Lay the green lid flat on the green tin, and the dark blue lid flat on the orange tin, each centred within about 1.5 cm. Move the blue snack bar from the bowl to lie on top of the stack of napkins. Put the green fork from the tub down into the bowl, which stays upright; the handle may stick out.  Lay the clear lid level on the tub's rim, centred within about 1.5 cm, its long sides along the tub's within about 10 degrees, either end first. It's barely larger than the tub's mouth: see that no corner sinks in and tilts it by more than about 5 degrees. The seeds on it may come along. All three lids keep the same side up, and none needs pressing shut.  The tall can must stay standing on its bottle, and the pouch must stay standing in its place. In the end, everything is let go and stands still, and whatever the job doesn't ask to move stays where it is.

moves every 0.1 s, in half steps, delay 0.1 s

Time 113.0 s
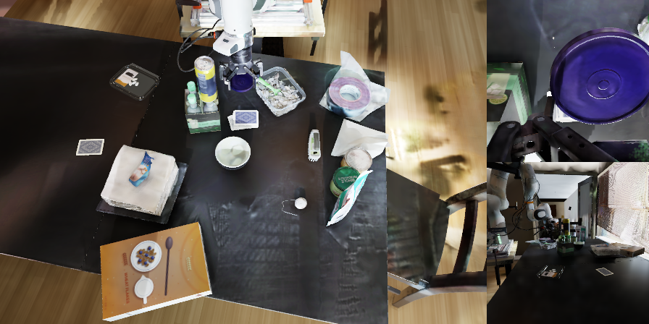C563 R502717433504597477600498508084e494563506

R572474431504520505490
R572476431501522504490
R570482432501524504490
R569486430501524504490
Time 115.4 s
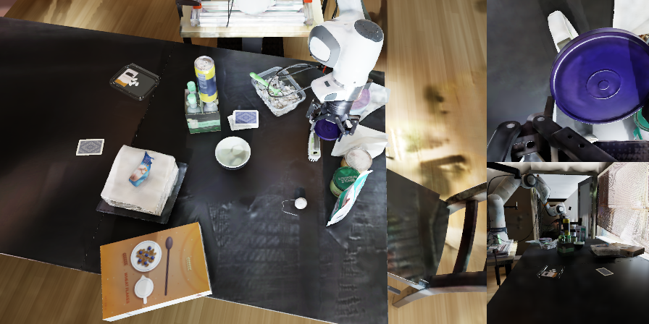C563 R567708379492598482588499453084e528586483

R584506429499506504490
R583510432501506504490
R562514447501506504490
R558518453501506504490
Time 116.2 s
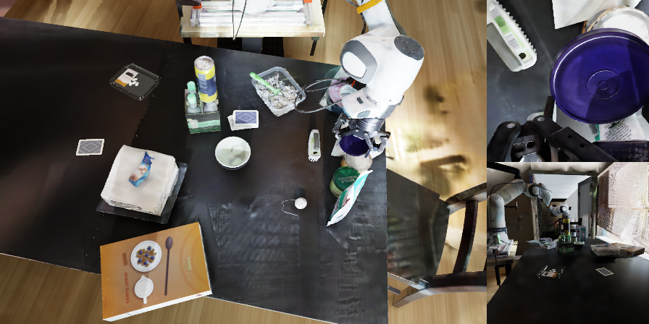C563 R582708366491598482587499452084e536602477

R533526478
R526528485
R523528488
R523526488
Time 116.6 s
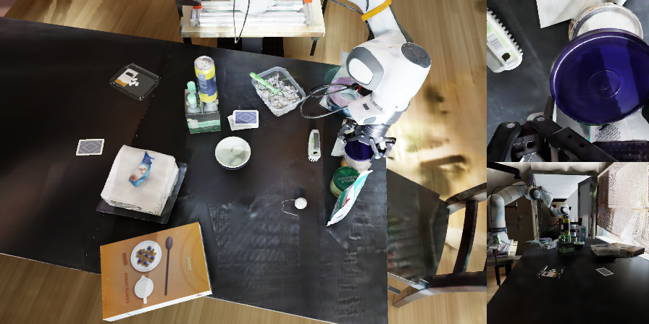C563 R585710363491598482587499451084e538608475

R524524490
R523520492
R518516496
R514512497
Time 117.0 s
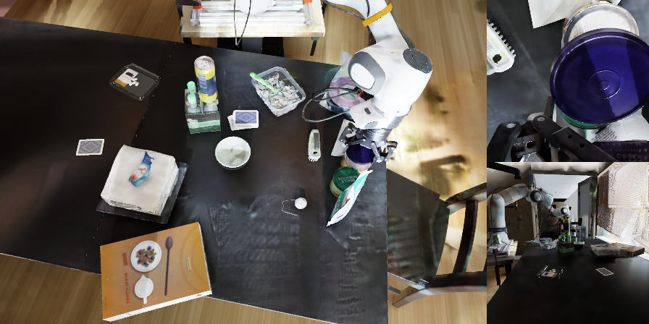C563 R587712362491598482587499451084e539612475

R511510501
R511508502
R511508502
R510508503
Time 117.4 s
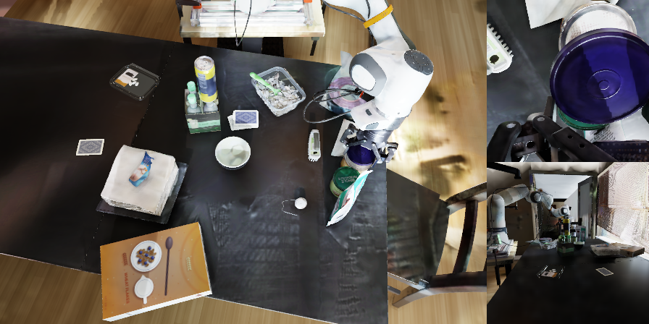C563 R588712362491598483587499450084e540613475

R504506501
R499504498
R497502497
R495500497
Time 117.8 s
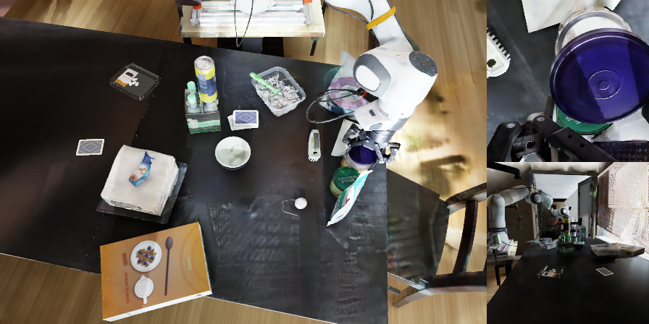C563 R589713362489598482587501451084e542615475

R496498499
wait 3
R505516509
R510530516
R510530518
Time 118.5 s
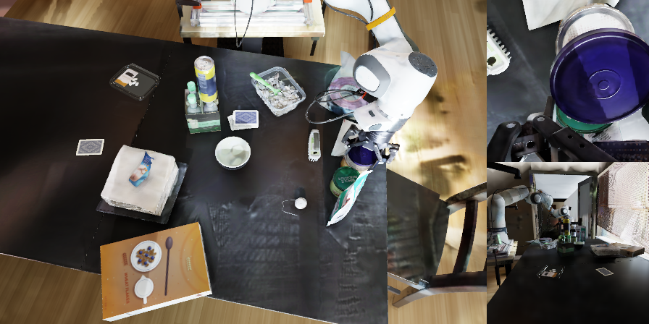C563 R589714362489598483587501450084e542616475

R512536517
R511534513
R510530509
R506528506
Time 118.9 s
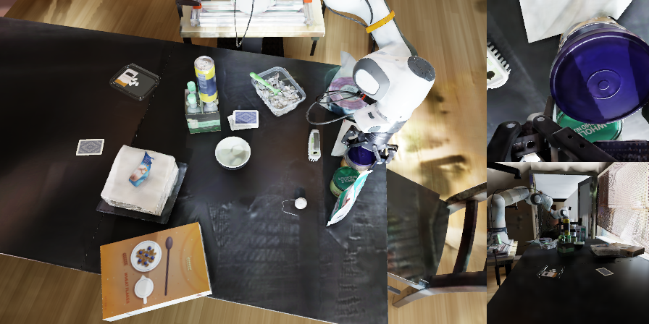C563 R590719364489598484587502450084e543617475

R503524503
R503520501
R502520499
R502522499
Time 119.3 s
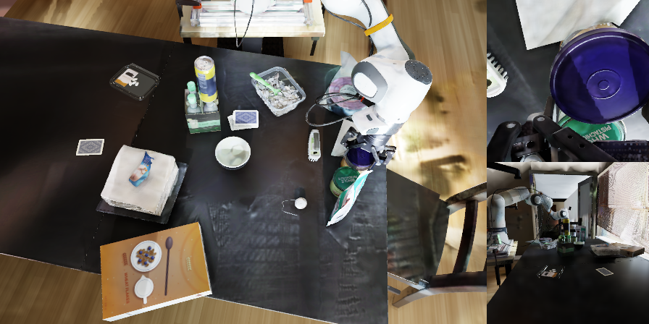C563 R590722365489598484587502450084e543619475

R502522499
R503516497
R503510497
R505506496495498497490
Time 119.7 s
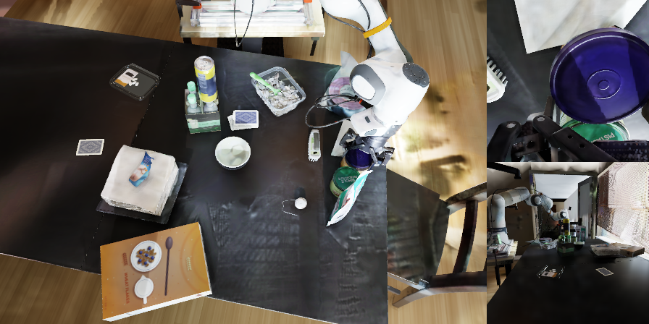C563 R590724365489598485587502450084e543620474

R504502494495498497490
R503504497
R500504500
R498504501
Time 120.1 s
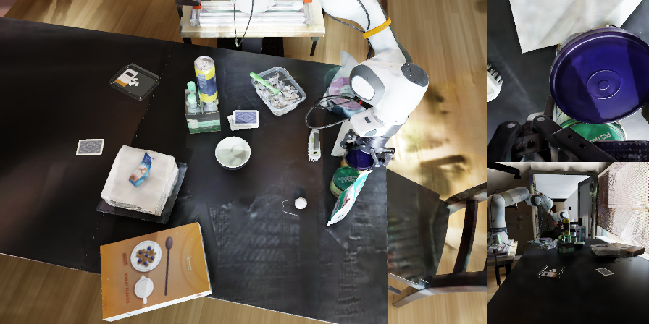C563 R591724364490598483587500451084e543620474

hold
R496496501
R496496501
R496494501
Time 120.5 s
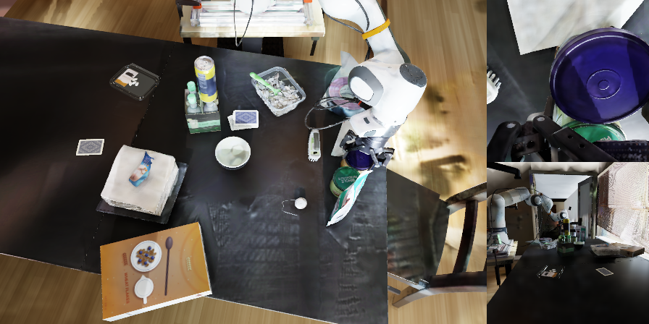C563 R591725365491598482587499451084e543620474

R496494501
R496494501
R499494503
R499496503
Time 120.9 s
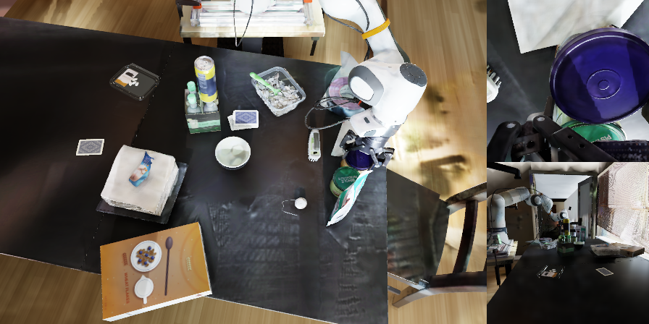C563 R591725364490598482587500451084e543619474

hold
R498500501500500500514
R497500499500502500505
R495500491500500500505
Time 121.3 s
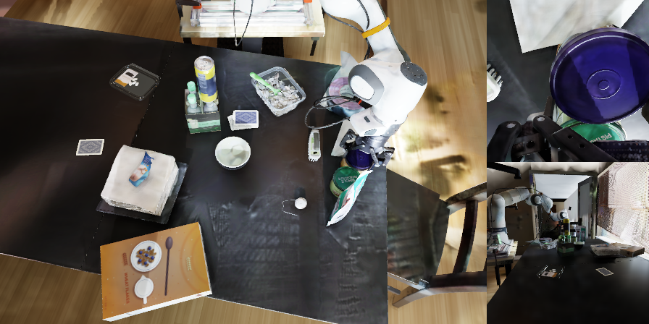C563 R590724365490598482587500451088e543619474

R493500485
R492498482
R490494478
R492482475
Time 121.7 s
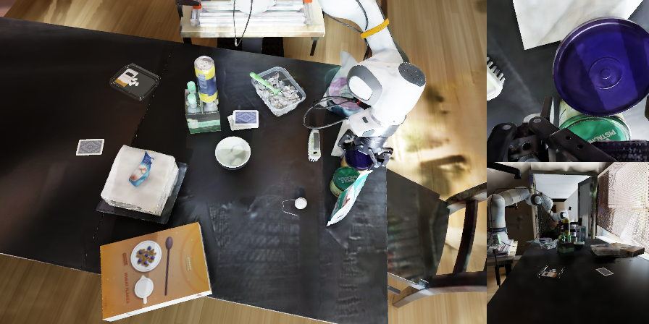C563 R589724364490598482586500450088e542619474

R493470473
R494462475
R494458477
R499470484
